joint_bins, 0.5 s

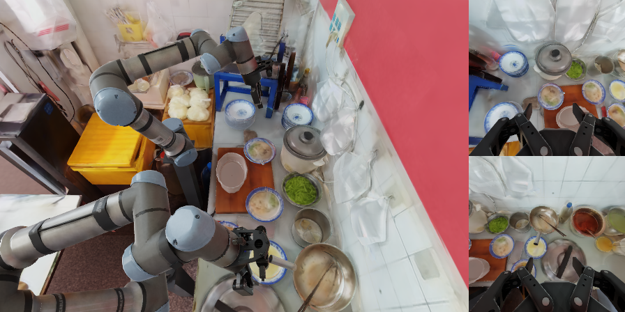R joints -73 -54 -113 -78 80 15, 376 -376 409, 45 -4 -89, -1 -100 4, 87. L joints -61 -66 -109 -79 74 30, 438 310 376, 37 -11 -92, -8 -99 9, 88. Camera 321 -504 1091, 0 58 -81, 100 1 0

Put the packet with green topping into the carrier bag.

128 128 128 128 128 128 254 65 79 134 152 148 83 255
